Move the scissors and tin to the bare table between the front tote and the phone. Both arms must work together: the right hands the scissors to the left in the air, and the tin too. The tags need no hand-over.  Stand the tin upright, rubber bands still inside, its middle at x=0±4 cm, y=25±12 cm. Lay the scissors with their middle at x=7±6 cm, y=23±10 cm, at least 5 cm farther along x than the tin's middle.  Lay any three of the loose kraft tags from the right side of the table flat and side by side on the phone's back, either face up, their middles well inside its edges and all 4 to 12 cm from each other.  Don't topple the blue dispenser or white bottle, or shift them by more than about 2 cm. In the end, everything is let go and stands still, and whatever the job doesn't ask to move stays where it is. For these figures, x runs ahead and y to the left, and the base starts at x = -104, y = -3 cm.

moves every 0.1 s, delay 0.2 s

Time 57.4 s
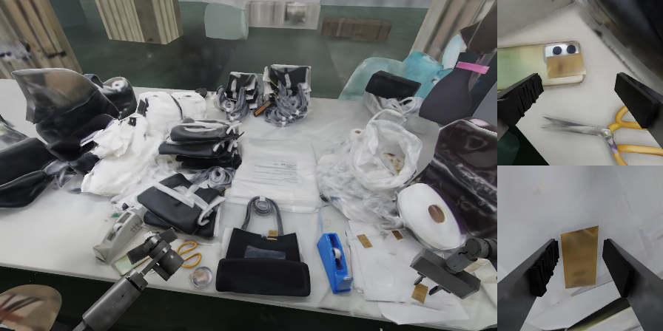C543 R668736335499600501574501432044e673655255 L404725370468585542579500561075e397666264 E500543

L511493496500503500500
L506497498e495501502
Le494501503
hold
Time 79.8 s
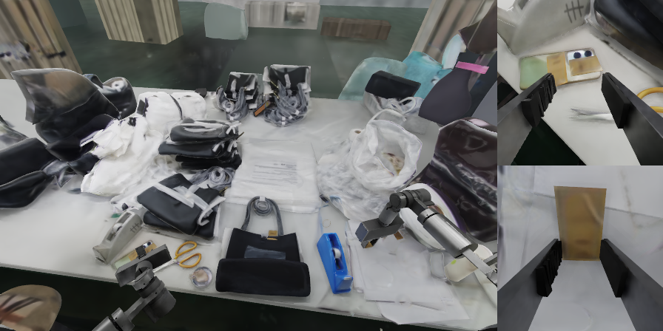C543 R632738381499600500597501525038e662647307 L401719358462572558584500555048e391667243 E500543

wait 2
R497488499 L513498499500506500508
R495476498500499500490 L526495498501512500508
R481470492501490500490 L540493497502519500500
R466467486501481500490 L552491495502524501500
R457469482500474500490 L557491494503526501500
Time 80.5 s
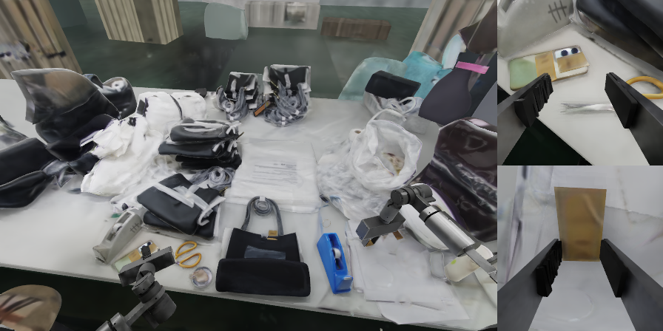C543 R629731379499600500596501529037e663646307 L410717358471571564591499542055e390667241 E500543

R451471480500470500490 L560491494503528500500
R447476478500469500490 L559491493502528500500
R446480478500468500490 L559491494502527500500
R445484478501467500490 L560492494503527500500
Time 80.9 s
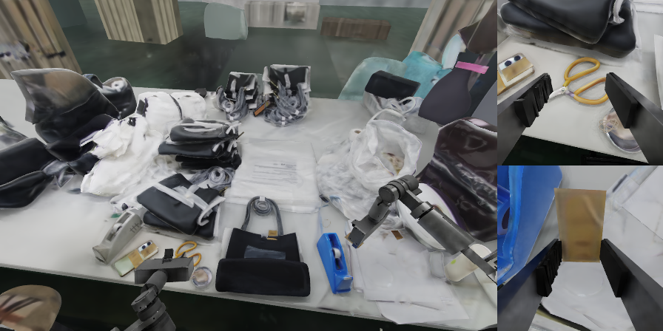C543 R609717370500600500576501565037e660646309 L436713355500568573600499501055e384667239 E500543

R444486477501467500490e469506508 L560492494503528500500
R443488476500468500490e464506508 L560493494503526500500
R441491476500469501490 L560493495503525499500
R445494477500472500490 L560494494502523499500
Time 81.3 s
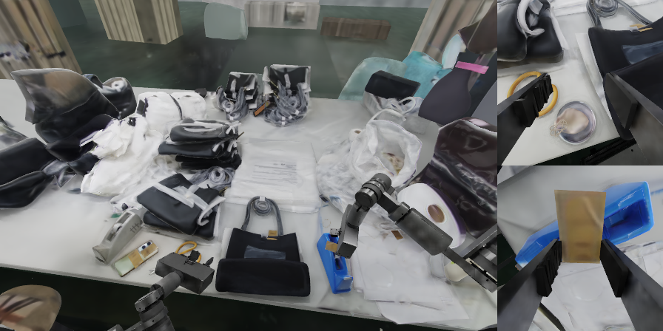C543 R585711359500600500533500594038e649648313 L464710352532566568591500458055e380668247 E500543

R449496479500474500490 L560495494502520499500
R459498483500479501490 L561496494502520498500
R469500487500484500490 L560496494502520498500
R480500492500489500490 L560496494502520499500e523491541
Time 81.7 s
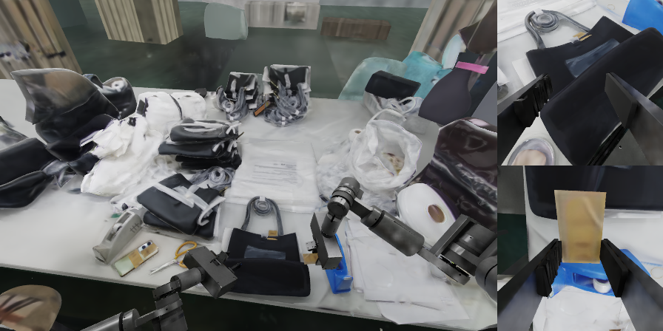C543 R562708350500600500491500600038e634648318 L492708348555563555570500429055e382667263 E500543

R488499495500494500490 L560496494501520499500e527488543
R495500498 L559497494501520498500
Re497503496 L558498494502519498500
Re498504495 L549499498502515499500
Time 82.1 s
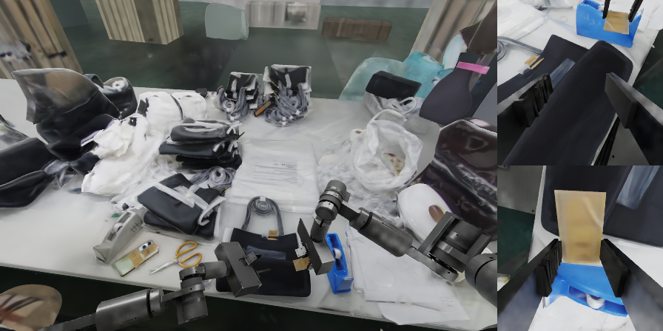C542 R554708346500600499477501597038e628648319 L519707344572561535544499410055e392663281 E500543

L542499501502512500500
L536501503501507500500
L532502506
L523502505
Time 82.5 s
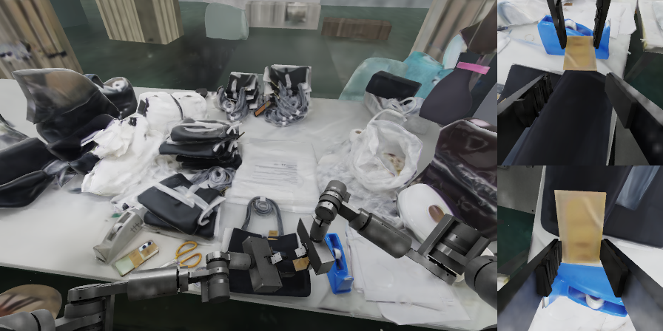C542 R554708346500600499477500597038e627649318 L538708343578559520524500403055e404654297 E500543

L515501504
L508500502
L502499500
hold
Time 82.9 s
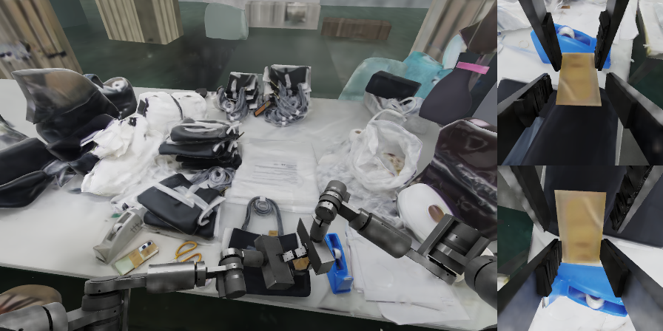C542 R554708346500600499477500597037e627649318 L549709345579559519523501403055e415648300 E500543

hold
hold
L500500501500499500476
L500500501500499500476
L500500499500500500493
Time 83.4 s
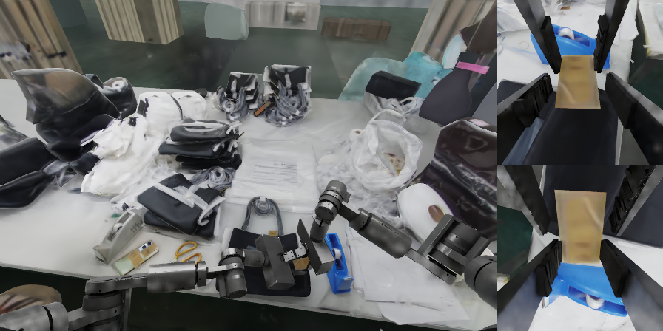C542 R554708346500600500477500597037e627649318 L549708345579559519523501403047e416648300 E500543

L500500500500500500494
L500500500500500500494
L500500500500500500504
hold
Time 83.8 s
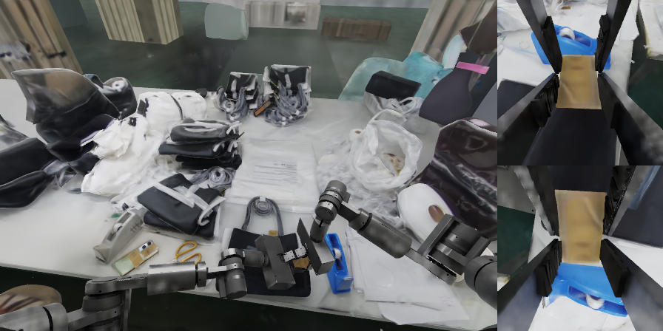C542 R554708346500600499477501597037e627649318 L549708345579559519523501403038e416648299 E500543

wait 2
R500500500500500500519
R500500500500500500519
R504498500500500500505 L495500500500499500500
R508496501 L491500500500497500500
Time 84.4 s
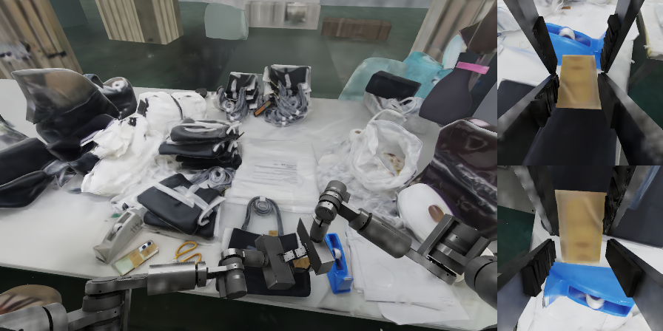C542 R554708346500600499477501597053e628649318 L549708345579559519523501403038e415649299 E500543

R523490500 L475501500499492501500
R537485497 L459501500499488501500
R543487489 L447502499498484500500
R544489482 L440502498498481501500
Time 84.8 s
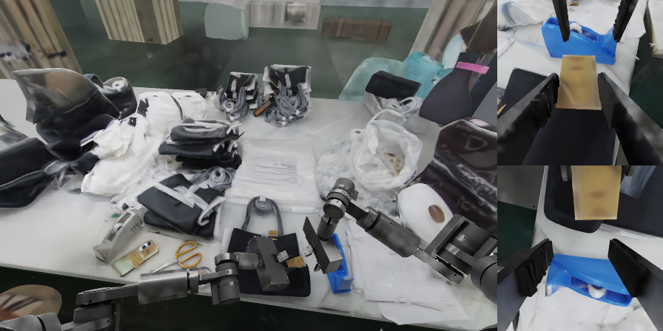C542 R562705346500600499476501597056e634648317 L541708345576560526532501405038e409654292 E500543

R537492485 L438503498498481501500
R529494489 L438503498498481501500
R517497493 L437503498498481501500
R508499496e506503493 L438503498498481501500
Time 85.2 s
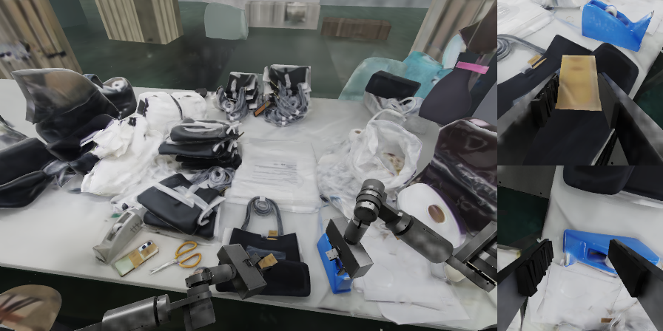C543 R578700340500600500476500597056e649648313 L514708346565561546558500418038e395665271 E500543

R503499498 L438505499498481501500
L438505499498482501500
L438506499498482502500
L438505500498481501500e493496460
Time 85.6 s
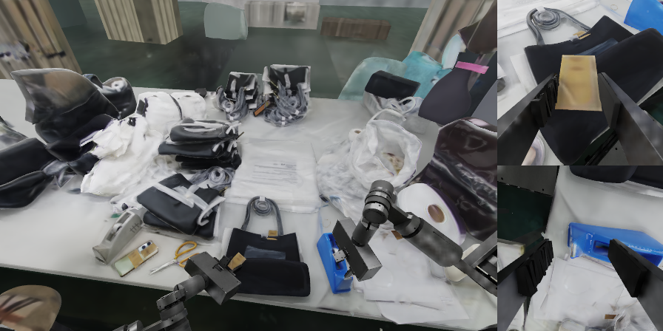C543 R582700338500600499477500597056e653649311 L490709346550563560577499436038e386667253 E500543

L438506501498479500500e499495461
L439507501498477500500
L439507501497477500500
L439508502497476500500
